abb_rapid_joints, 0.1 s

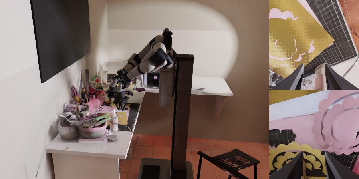R joints -48 19 -74 -106 -21 74 -67, 384 25 59, 0 1 -100, 100 5 0, 33. L joints -56 90 -80 -133 -24 7 -57, 277 256 108, 0 0 -100, -86 50 0, 33. Camera -46 1790 821, 14 -93 -34, -99 -15 0
T_ROB_R: MoveAbsJ [-48.0,18.8,-74.3,-105.6,-20.8,73.7,-67.2], vmax, fine, tool0;
T_ROB_R: g_MoveTo 33.4;
T_ROB_L: MoveAbsJ [-56.0,90.4,-80.5,-132.9,-24.2,7.3,-57.0], vmax, fine, tool0;
T_ROB_L: g_MoveTo 33.4;

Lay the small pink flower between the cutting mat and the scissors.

T_ROB_R: MoveAbsJ [-49.0,16.0,-74.7,-103.4,-20.6,74.3,-68.5], vmax, fine, tool0;
T_ROB_R: g_MoveTo 34.4;
T_ROB_L: MoveAbsJ [-57.3,91.8,-80.3,-134.1,-22.9,6.4,-58.1], vmax, fine, tool0;
T_ROB_L: g_MoveTo 34.3;
